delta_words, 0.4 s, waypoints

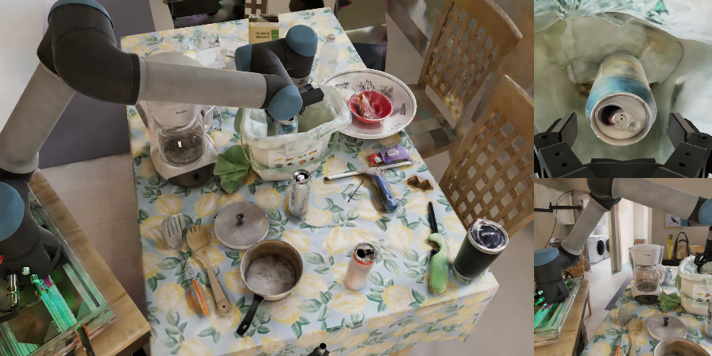R 58 942 992, -9 98 15, -89 -1 -45, 75. Camera 1141, 0 78 63, 100 0 0

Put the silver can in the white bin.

R up 37 tipaway 0 open 1
